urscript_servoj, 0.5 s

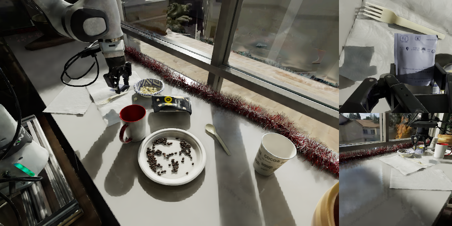R joints -10 -4 18 -154 -2 151 80, 409 48 75, 0 -3 -100, 94 35 -1, 56. Camera 141 -537 490, 51 54 -67, 74 -68 1
servoj([-0.1815, -0.0779, 0.3112, -2.6923, -0.0357, 2.6352, 1.3904])
rq_move(93)

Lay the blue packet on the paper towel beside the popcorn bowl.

servoj([-0.1728, -0.0730, 0.3122, -2.6731, 0.0167, 2.6147, 1.3411])
rq_move(144)
